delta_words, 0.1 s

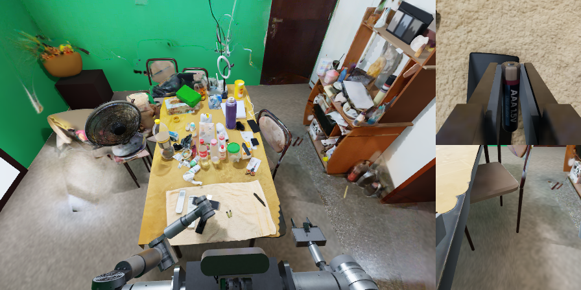R 451 1194 451, -2 38 92, 100 -1 3, 80. L -76 1203 549, 8 94 33, 97 0 -24, 9. Camera 1266, -2 75 66, 100 2 0

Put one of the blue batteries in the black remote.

R down 2 near 1 tipaway 0 L left 3 up 3 near 28 tipaway 3 cw 4 tipright 1 close 9
